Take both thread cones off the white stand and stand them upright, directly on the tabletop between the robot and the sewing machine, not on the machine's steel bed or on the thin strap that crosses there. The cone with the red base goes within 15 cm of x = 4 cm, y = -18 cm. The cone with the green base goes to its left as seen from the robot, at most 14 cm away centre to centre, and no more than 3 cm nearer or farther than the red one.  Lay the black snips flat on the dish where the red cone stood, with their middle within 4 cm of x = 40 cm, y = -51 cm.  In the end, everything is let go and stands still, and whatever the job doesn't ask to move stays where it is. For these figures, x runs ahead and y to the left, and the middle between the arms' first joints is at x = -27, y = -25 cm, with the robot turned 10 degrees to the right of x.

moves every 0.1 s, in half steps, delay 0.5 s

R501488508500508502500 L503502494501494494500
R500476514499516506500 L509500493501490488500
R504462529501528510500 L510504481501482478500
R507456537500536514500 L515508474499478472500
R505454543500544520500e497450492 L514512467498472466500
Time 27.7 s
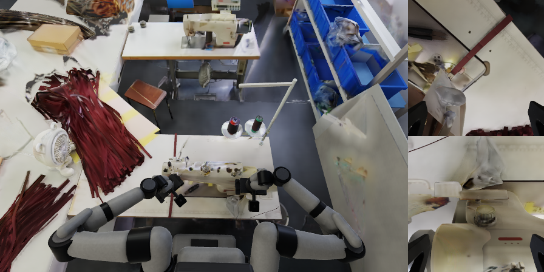C561 R559755315499600502400499502089e618690254 L466765316499600501427500431090e409677256

R502458547497548524500e497452492 L518512466501466460500e504468468
R502464547497550526500 L519516464501464458500
R500466546498550530500 L513510477503464460500
R499476540494548532500 L512512483503464462500
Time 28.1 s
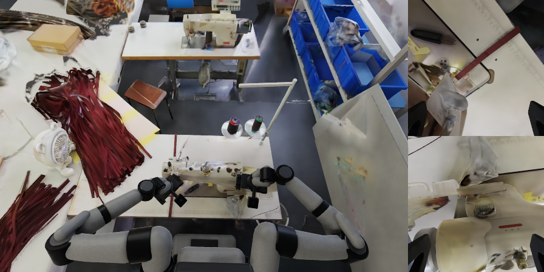C561 R559749319492600502402492520089e618686253 L469766314513599502436510424090e408675252

R499484538492548531500 L517528464497464459500
R495488538494548533500 L518536468497462461500
R496490536496548534500 L519538474495460461500
R497494538494548533500 L525548481495460463500
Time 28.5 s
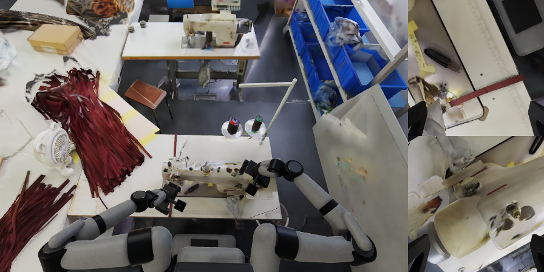C561 R559742329473596506420475554089e618679252 L473768308540591511463527411090e408671247

R495496538494546533500 L528558487494458465500
R493498541494548533500 L532560500494456467500
R493500541492548533500 L531558510496454469500
R492500547492548533500 L532554522500454470500
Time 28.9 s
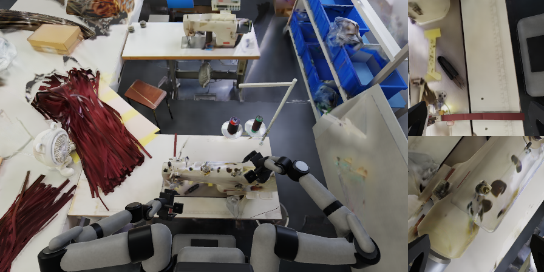C561 R559739338454588515451462579089e618677251 L476775303559577524498531405090e408675246

R487500553494548533500 L531552530499452472500e513596524
R485502557494548532500 L530550536499450474500e518600516
R487504559492550531500 L532546538501452474500
R486504565492550529500 L528540536501456476500
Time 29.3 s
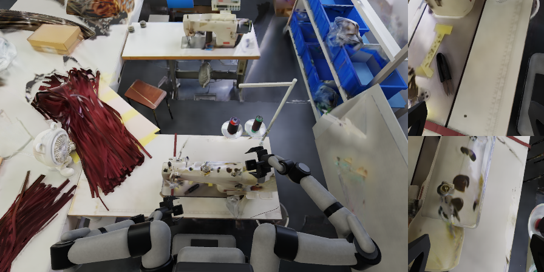C561 R559738347443577530492459591089e618678251 L480787302564565542535524409090e407689250

R483502568493550527500 L525542513497460479500
R480500576493550527500 L526544489492470483500e529602413
R478496582493550527500 L522534485494478487500
R477498588493552525500 L515510496497490492500
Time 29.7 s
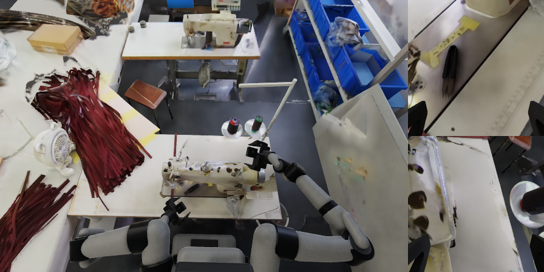C561 R559738359442566548534466587089e617685255 L484797312556553564567518428090e410709250

R477494590493552525500 L505494509
R476492582495544522500 L501492506
R475492571496536520500 L501492506e507514475
R479494554496528516500 L501494504e508516469
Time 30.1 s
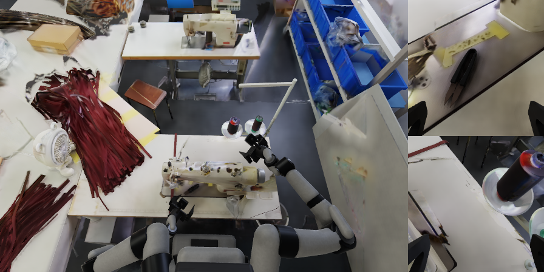C561 R559742373454561565570481568089e613697264 L487805314545549574583508444090e413728238

R483492540497520512500 L507500495
R487490521499510506500 L507500495
R491488509 L497496508
R494490503 L497496506
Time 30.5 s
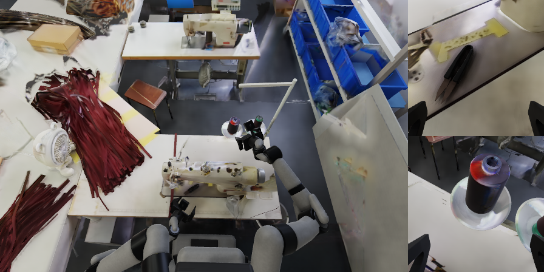C561 R557743390470560575591494541089e603709276 L487804316544548576584508446090e415731234

R494490503 L500496502
R496490503
R496490501
R498494502
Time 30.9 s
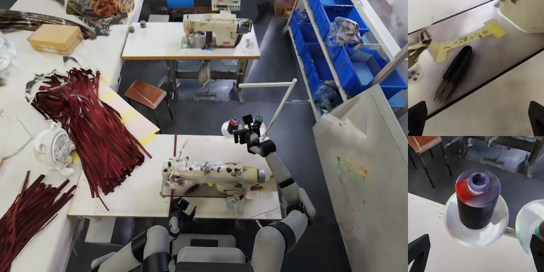C561 R556743394475560576595499532089e597713281 L488804315545548575584507446090e416733232

R498496500
R498498500
hold
hold
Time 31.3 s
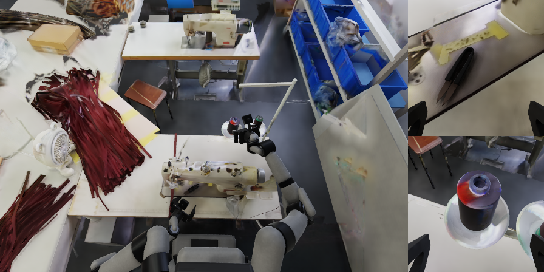C561 R556743395475560576595499532089e597713281 L488804315545548576584507446090e416733231

hold
R494510513 L500508516502498500465
R489518527 L500518530502496500465
R475536553 L501538561502490500479
R459552571500494502500 L501548587504488500500e578582492
R458544563502494502500 L506538579504492499500e576572491
R464526548 L510530552500496496500
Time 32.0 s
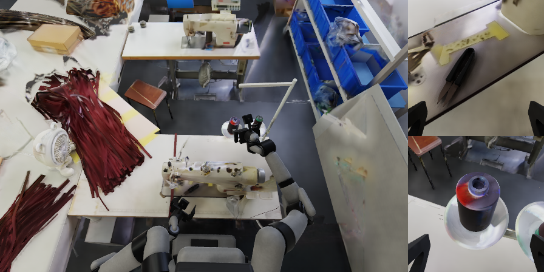C561 R556743396475559577595499531089e595713283 L489804316545547576584507446075e418735231

R474516533 L511532524
R479512526 L505520525e532524502
R486510516 L505506521e531522496
R492506513 L501510512
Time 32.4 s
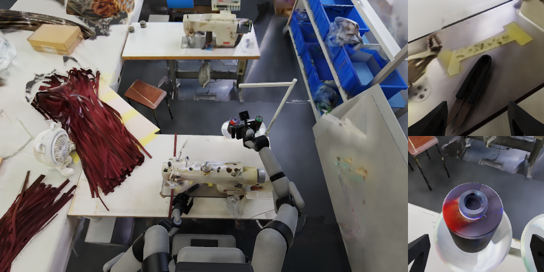C561 R553753407476560576595499531089e586713290 L488811331540544580587509452053e427745231

R495498507 L502516498
R496496503 L498510498
R496496501 L500504498
L498504498
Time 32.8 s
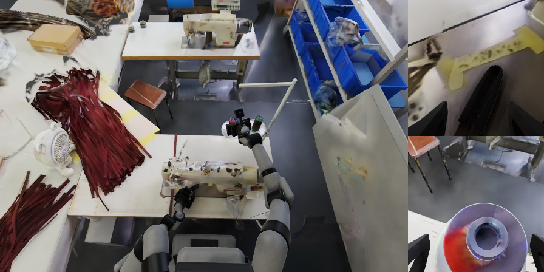C561 R549756412475560576595499532089e579712294 L490814336541544580587508451053e434751231

L500504498
L500504498
L498504498
hold
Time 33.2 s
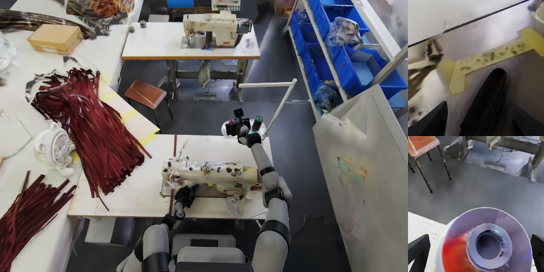C561 R548756413474559576595499532089e578712295 L490816336541545579587508451053e436752231

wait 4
L500504500
L500508500
L500506502
Le511506493
Le509506493
hold
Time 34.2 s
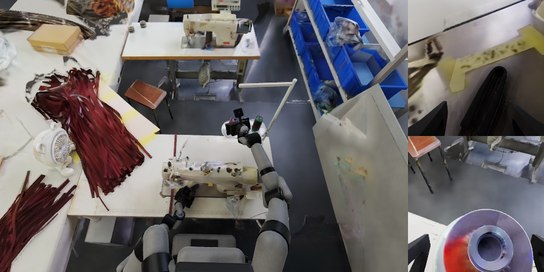C561 R548756413474559576595499533089e578712295 L490817335540546579587508451053e436752231

L504498499
L504498499
hold
L502502496
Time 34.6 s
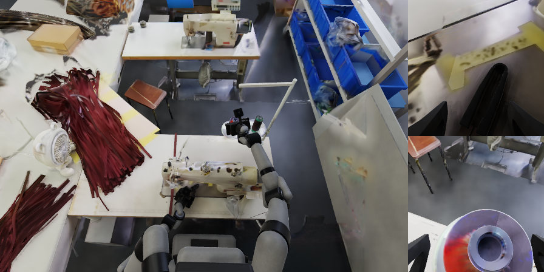C561 R548756413474559576595499533089e578712295 L490818336540545579587508451053e437752231

R500500500500500500460 L502502498500500500460
R500500500498500500460 L500502498500500500460
R500500500500500500471 L500500500500500500470
R500500500500500500489 L500498502500500500490
R504504499498500500489 L500498502500500500491
R504504499498500500489 L498500500500500500491
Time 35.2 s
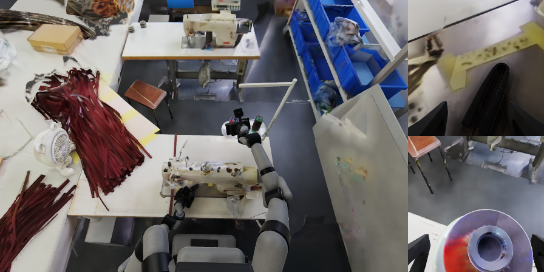C561 R548756413474559576595499533074e577712295 L490818335541545579587508451039e437753230

R502488500 L497494492
R502474498 L496486485
R502446496 L494472469
R501420494 L489464458e482484453
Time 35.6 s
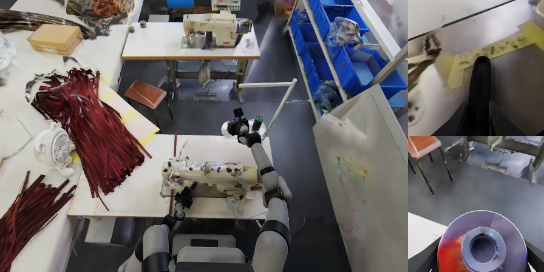C561 R548755414474559576594499533057e577712295 L490818335541546579587508451019e437753230

R491406461504486500490 L491442430e464466433
R477410425504472500490 L496426405498502502490
R473446396500464498490 L492404414492512503490
R468482381496462498490 L483392439487522506490
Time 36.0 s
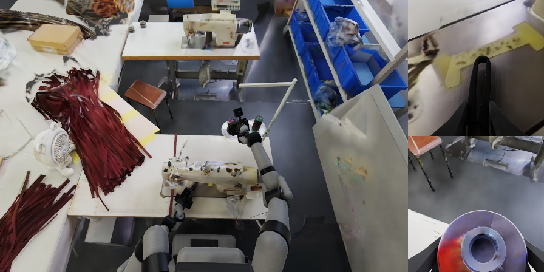C561 R547754412473561574594501534057e580710294 L490815332541545579587508451019e434750226

R463494376496462498490 L482374468491532507490
R461486378498464498490 L477366475491540509490e400208707
R454482381498466498490 L450346500501548508490e456198644
R450482381498466500490 L437326518510554503490e497214574
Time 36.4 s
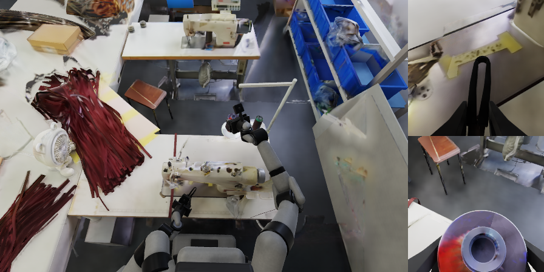C561 R541733400460557571587499550057e591707288 L488800317542548577586506449019e423737223

R446486382498468500490 L431334540516550498490e521266523
R444490382498472500490 L430358558519538494490e527346491
R444494380498472500490 L435418567510506497490
R448498381498474500490 L445450572506482499490
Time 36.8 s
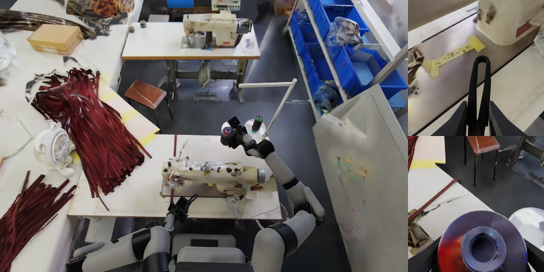C561 R531730376443559558571499571057e603703278 L488781310559553561571502430019e406703241

R460514380498478500490 L458472559502476498490
R465526377498480502490 L465482552502478500490
R480552383498486500490e517398446 L484490530502488500490
R497560397502492496490 L494492513
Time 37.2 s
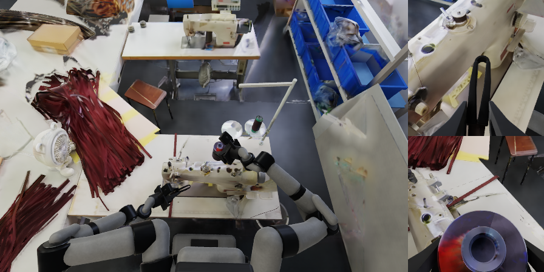C561 R519726351432559543553499585057e610698270 L475753319574546549552507415019e407670248

R507572428509496495490 L497494506e499508490
R506592450506498497490 L497494506e499508488
R496616467e493550509 L503492508
R495632479496498501490e485560522 L505486511
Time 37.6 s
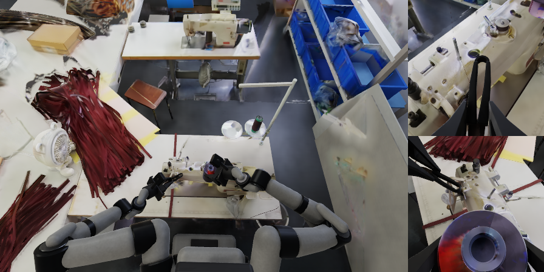C561 R509733324424559528537505593057e614692262 L469750328568545558562507422019e408667247

R499626506
R492620503
R489616491
R493606491
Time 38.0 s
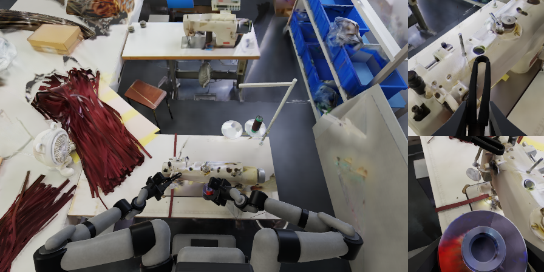C561 R509752310424559526534502594057e614689258 L468750329567545559563507423019e408668245

R491580495
R490566497
R494548503
R494538501
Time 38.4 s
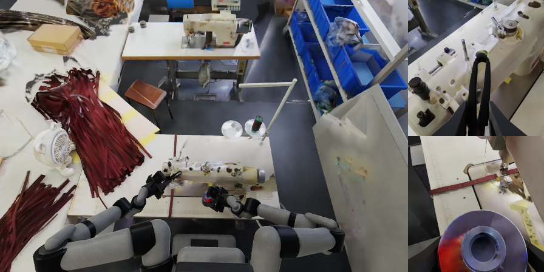C561 R510778311425560526533500594057e611702261 L469750329567545559563507423019e408668246

R492526499
R494518499
R496510501
R496508501
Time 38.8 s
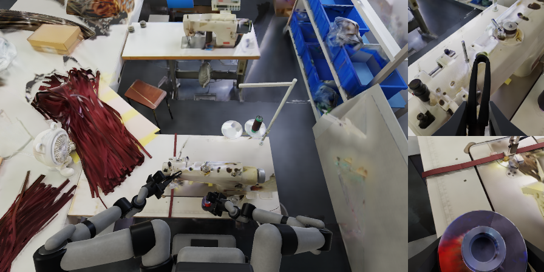C561 R510793311425560527533500594057e607713262 L469750329567545559563507423019e408668245

R494502501 Le501506490
R496500500 Le501506490
L505490509
L505488509
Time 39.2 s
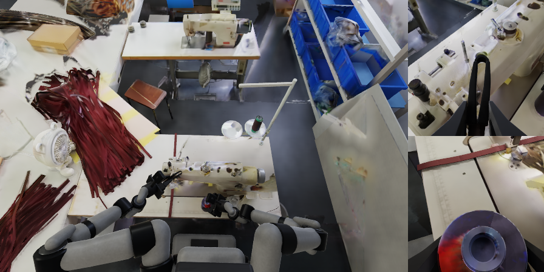C561 R509797310425560527533500594057e606716262 L469750329567545559563507423019e408668245

hold
L500502496
hold
hold
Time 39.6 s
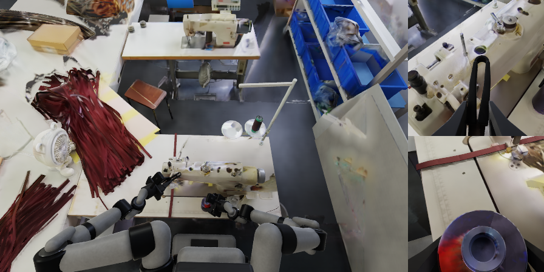C561 R509797311424560527533500594057e606717262 L468750329567545560563508423019e408669244

hold
hold
hold
hold
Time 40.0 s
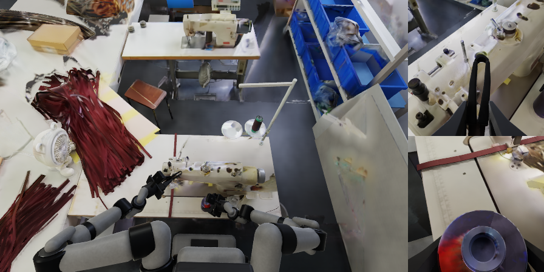C561 R509797310424560527533500594057e606717262 L469749329567544559563507423019e408669244

R500500500500500500519 L508500503
R500500502500500500519 L515500508
R508488497500500500514 L529500514
R517480494 L538498521
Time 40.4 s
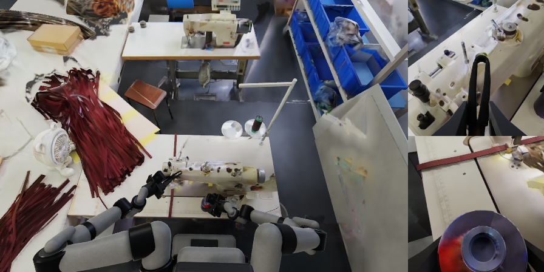C561 R509797310424559527533500594057e606717262 L469749329567544559563508423019e408669244

R537458491 L555492529
R546440486 L567488530
R566414488497506496500 L584488537502498496490
R579398494493512491500 L593488544
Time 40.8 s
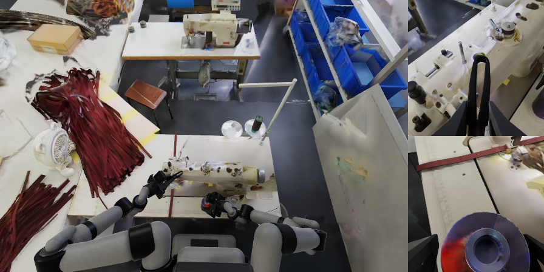C561 R509797311424559527533500594075e607715261 L471751330567546559563507423019e408671246

R588388505494516487500 L601488545503498494490e518562567
R591394511492516485500 L599486547500496496490e527558572
R593402528494516487500 L595488550500492500490
R595408544496516487500 L596482554502490496490
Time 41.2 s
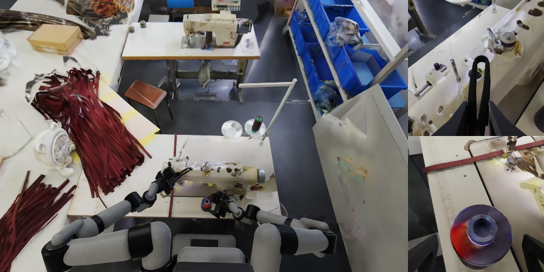C561 R517786308424559527534501594075e611703257 L482751336566546559564508423019e408679252

R599420567499514488500 L595492548500484496490
R591428578501512490500 L591494550500480498490
R587444591501518492500 L592492554498474498490
R589456598501526492500 L591508548495466493490e704790467
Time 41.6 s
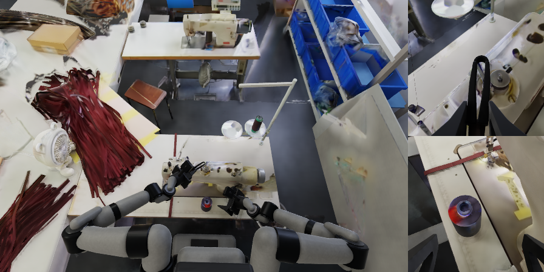C561 R533763310431565531543503590075e615680248 L501750345564546562566508425019e412694264

R575466606500534496500 L589534545487470490490e703690485
R559470612500538500500 L578518572489472491490e673588517
R551478621502546500500 L559502592497484496490
R549482625504552500500 L550504587498494498490
